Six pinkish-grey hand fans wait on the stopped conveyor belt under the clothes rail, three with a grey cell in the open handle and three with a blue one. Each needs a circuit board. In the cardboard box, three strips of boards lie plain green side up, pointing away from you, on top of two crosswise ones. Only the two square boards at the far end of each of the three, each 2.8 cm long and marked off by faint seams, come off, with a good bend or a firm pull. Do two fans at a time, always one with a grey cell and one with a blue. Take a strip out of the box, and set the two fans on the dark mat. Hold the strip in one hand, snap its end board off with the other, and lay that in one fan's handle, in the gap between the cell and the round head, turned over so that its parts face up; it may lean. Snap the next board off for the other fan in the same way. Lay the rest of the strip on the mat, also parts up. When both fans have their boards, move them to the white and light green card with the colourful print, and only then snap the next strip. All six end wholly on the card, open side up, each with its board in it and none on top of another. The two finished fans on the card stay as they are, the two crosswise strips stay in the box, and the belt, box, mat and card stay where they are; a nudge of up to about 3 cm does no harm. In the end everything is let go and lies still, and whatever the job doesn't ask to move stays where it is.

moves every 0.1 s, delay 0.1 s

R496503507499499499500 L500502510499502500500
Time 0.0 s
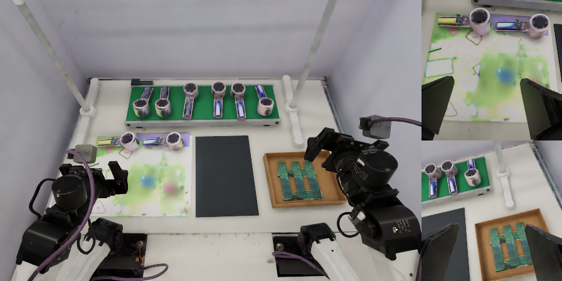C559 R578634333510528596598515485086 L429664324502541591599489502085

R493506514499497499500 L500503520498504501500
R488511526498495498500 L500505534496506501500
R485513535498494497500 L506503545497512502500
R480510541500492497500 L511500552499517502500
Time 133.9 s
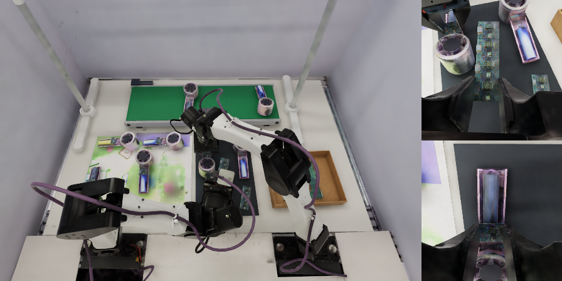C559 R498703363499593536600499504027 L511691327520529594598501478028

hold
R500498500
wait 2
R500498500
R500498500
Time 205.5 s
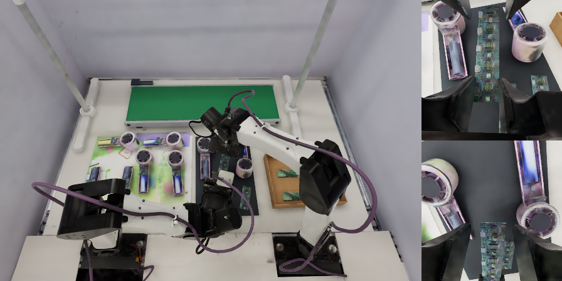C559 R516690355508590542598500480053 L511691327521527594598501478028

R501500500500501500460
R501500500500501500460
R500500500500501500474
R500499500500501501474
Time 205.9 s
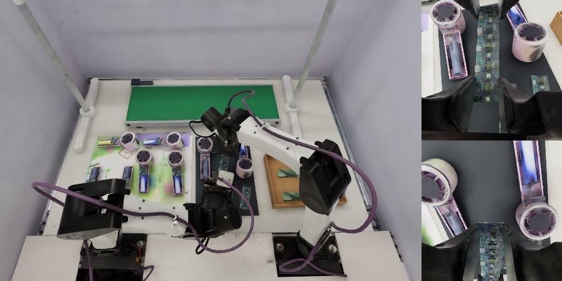C559 R517690355509590542598500480027 L511691327521527594598501478028

R500500500500501500474
R500499499499501501490
R499499497498501501490
R499498494494500502490
R498497491490500502490
R497496490484500503490
R495493489481500504490
R495491488478499506490
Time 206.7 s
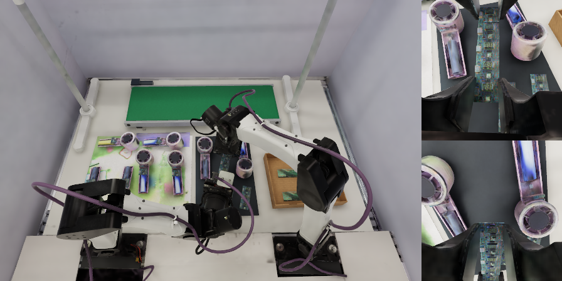C559 R517691355509593535598499478027 L511692327521527594597500478028

R495490487476498507490
R495488488475498507490
R495487487474497507490 L498501501
R495487487476497507490 L499502500
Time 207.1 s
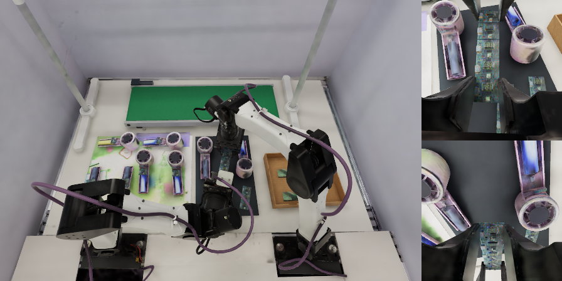C559 R517691355505599513597498476027 L511690327521526594598498479028

R496486487478497507490 L499504500499501503490
R497484491482497506490 L500505499499501503490
R498483494486497505490 L500505499499502503490
R499482497491497504490 L500505499499502503490
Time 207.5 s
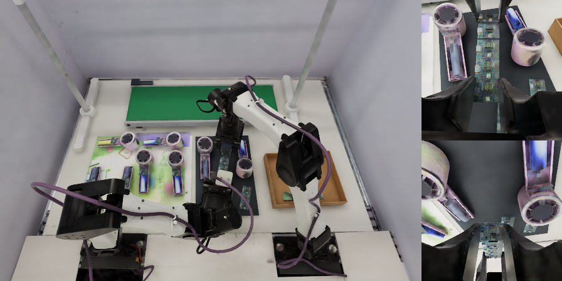C559 R516691355501600498597498477027 L511690327520525595598498480028

R500482500495498503490 L500505498498502504490
R495485493501495503490 L500506498498502504490
R489489486505493503490 L499506498498502504490
R477496482510489502490 L500506498498502504490
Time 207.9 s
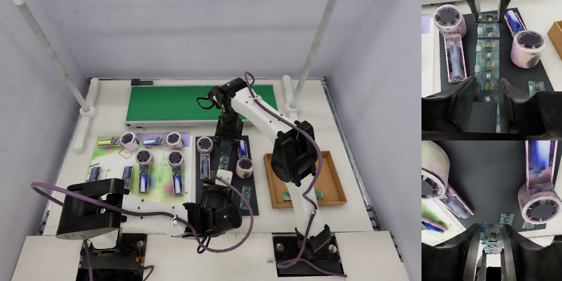C559 R516692356501600493598498480027 L511690328520525595598498480028

R468498480514486502490 L500505498499501503490
R464492481514486503490 L501498501
R467493492514488503490 L501491504504496494490
R477494510514492502490 L502488505504496493490
